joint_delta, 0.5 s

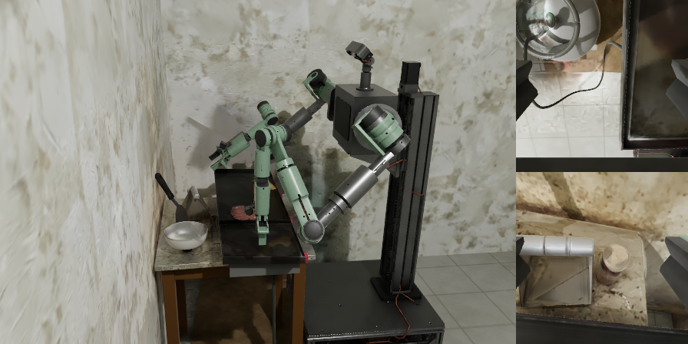R joints 141 -87 -113 -112 -5 110 27, 561 -185 217, 81 -4 -59, 8 -98 18, 75. L joints 43 70 -81 -111 -56 142 -55, 410 447 178, 2 0 -100, -2 -100 0, 75. Camera 561 1774 890, -10 -93 -34, -99 11 0

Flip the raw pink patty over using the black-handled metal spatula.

R571333362872248279799500
